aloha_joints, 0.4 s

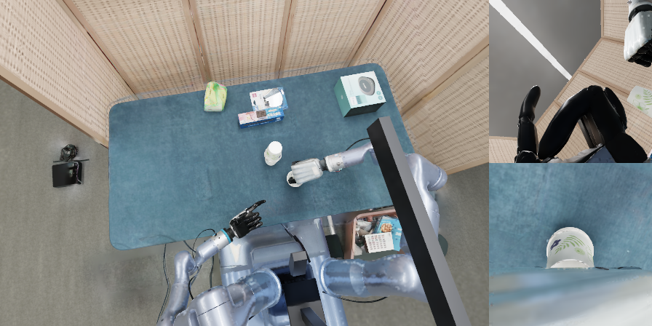R joints 63 -79 -5 -53 -144 69 11, 356 -114 104, 0 1 -100, -30 95 1, 53, tips -21 87 126, -34 130 142, -36 73 93, -45 82 72, -60 80 61. L joints 17 -110 -55 -82 -136 54 146, 235 78 193, 59 -39 70, 42 -59 -68, 88, tips 34 73 134, 45 148 136, 41 79 82, 52 86 67, 65 83 53. Camera 139 135 1113, 28 -4 -96, -15 -99 -1
[0.301, -1.920, -0.962, -1.435, -2.373, 0.945, 2.553, 0.85, 0.034, 0.073, 0.134, 0.045, 0.148, 0.136, 0.041, 0.079, 0.082, 0.052, 0.086, 0.067, 0.065, 0.083, 0.053, 1.104, -1.384, -0.093, -0.931, -2.508, 1.212, 0.185, 0.51, -0.021, 0.087, 0.126, -0.034, 0.130, 0.142, -0.036, 0.073, 0.093, -0.045, 0.082, 0.072, -0.060, 0.080, 0.061]

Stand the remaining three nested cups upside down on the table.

[0.300, -1.919, -0.960, -1.435, -2.375, 0.944, 2.555, 0.92, 0.034, 0.074, 0.134, 0.045, 0.147, 0.136, 0.041, 0.079, 0.082, 0.052, 0.086, 0.067, 0.065, 0.083, 0.053, 1.102, -1.392, -0.096, -0.916, -2.509, 1.216, 0.187, 0.46, -0.021, 0.087, 0.126, -0.034, 0.130, 0.143, -0.036, 0.073, 0.093, -0.045, 0.082, 0.072, -0.060, 0.080, 0.061]
